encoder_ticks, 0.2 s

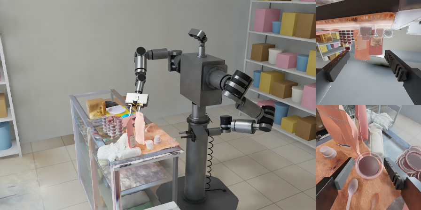R joints -2 87 134 77 -3 -9 -68, 476 -7 152, 38 63 -68, 85 -52 0, 47. L joints -33 -84 150 -116 -38 -44 -102, 225 208 57, 97 -24 -6, 24 97 0, 55. Camera 952 1736 877, -32 -88 -34, -94 35 0
2021,3042,3574,2923,2017,1944,1270,47,1675,1096,3756,730,1614,1551,885,55

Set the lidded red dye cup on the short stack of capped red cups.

2029,3041,3580,2770,2040,2109,1241,42,1675,1096,3756,730,1614,1551,885,54
